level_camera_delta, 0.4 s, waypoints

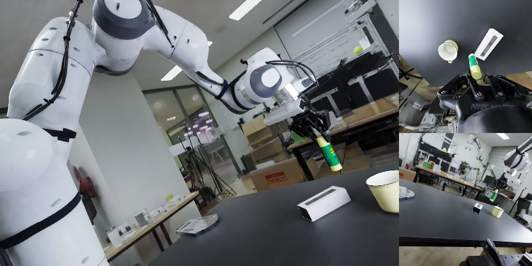R 368 146 730, 23 96 14, -49 -1 87, 30. Camera 381, 3 -6 100, 90 44 0

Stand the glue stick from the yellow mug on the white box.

R448532559499488499470
